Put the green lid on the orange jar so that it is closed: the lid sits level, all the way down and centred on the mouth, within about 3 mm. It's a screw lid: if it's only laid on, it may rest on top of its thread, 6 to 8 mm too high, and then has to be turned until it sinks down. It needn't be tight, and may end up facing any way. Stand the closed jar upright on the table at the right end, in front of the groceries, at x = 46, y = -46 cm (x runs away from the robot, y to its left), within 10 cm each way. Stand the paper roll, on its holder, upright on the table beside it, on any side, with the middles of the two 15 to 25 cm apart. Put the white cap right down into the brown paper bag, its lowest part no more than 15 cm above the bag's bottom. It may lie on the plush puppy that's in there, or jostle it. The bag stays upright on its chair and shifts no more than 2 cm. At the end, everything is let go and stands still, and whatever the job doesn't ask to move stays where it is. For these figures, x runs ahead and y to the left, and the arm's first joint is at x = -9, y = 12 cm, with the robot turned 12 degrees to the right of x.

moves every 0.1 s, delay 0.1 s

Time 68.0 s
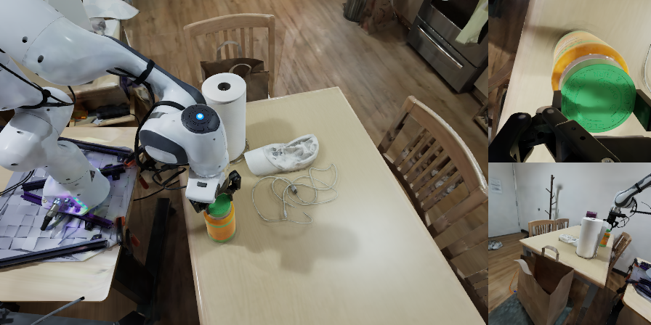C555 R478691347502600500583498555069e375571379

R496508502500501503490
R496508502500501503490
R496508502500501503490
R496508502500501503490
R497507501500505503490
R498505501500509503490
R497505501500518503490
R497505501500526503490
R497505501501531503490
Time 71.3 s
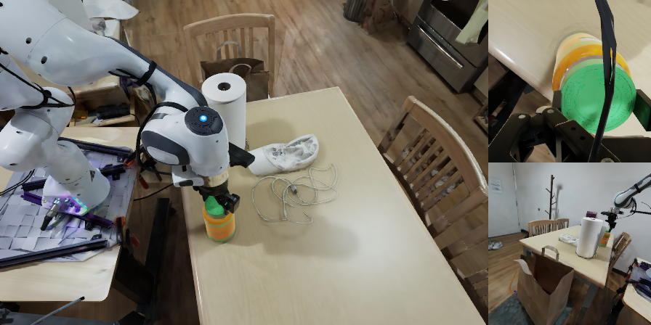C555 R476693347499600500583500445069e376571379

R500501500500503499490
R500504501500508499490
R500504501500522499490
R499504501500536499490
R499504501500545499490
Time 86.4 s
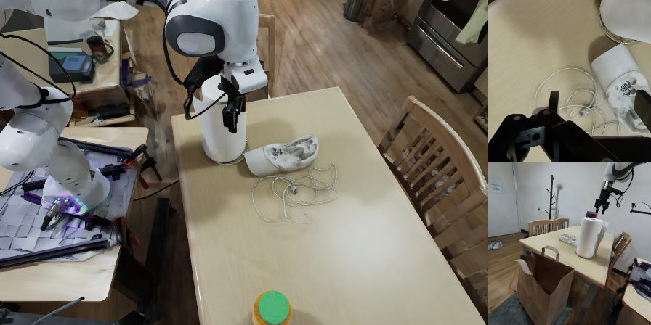C555 R491655393499600500527500596074e373570387

R489494546500489499495
R489495547501490499500
R489496547501490499500
R489497547501490499500
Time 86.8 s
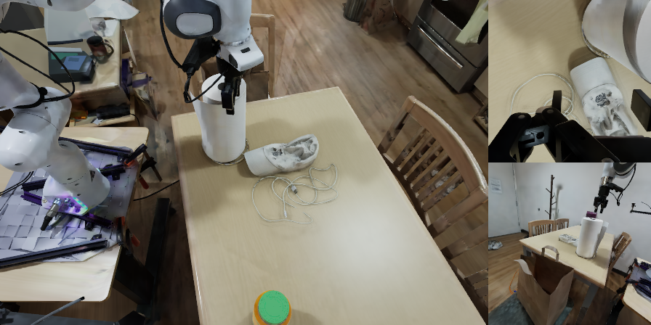C555 R488653407499600500517501599069e370570389

R490498547501489499500
R490498547501489499500
R490498547501489499500
R491498548501490499500
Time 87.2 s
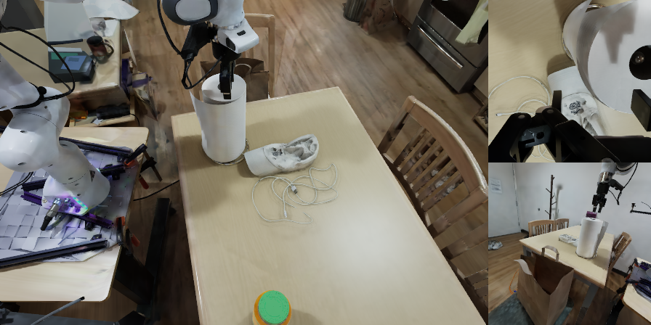C555 R484652422499600500506500600069e369570390

R493497546501490499500
R497497535501493499500
R500496530501494499500
R502497527501495499500
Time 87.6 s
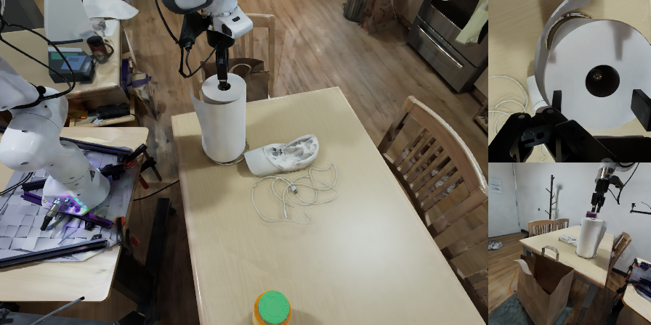C555 R480652434499600499496501600069e369570392

R503497526501495500500
R504498525501496500500
R505499520501497500500
R505500517501497500500
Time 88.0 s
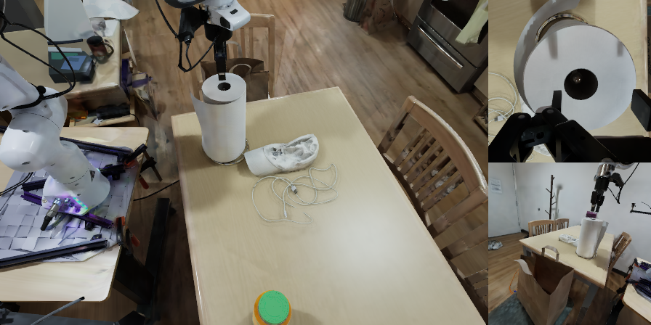C555 R479651440500600499492501600069e369570393

R506500515
R506499516
R506499516501498500500
R505499516501497500500
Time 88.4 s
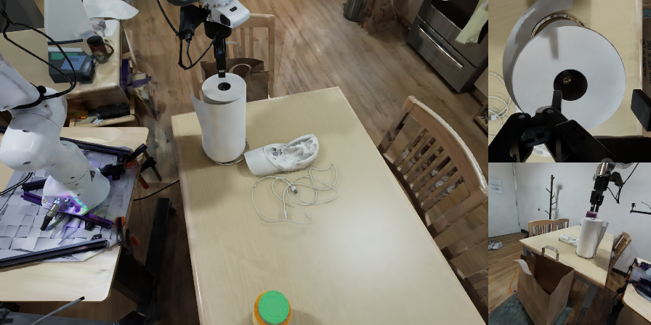C555 R478652443500600500489500599069e370570393

R505499515
R506499512
R506499509
R507499507
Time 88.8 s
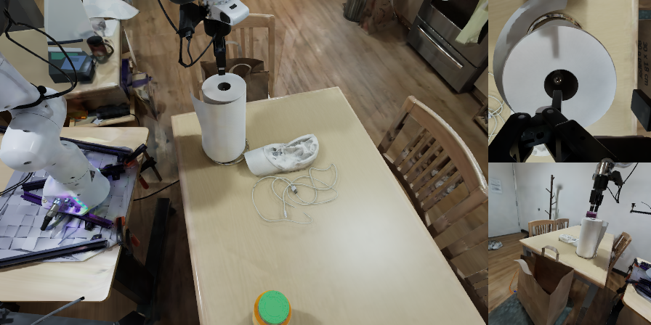C555 R478652445500600500488500599069e370570393

R507499507
R507499507
R506499506
R506500505
R504500503
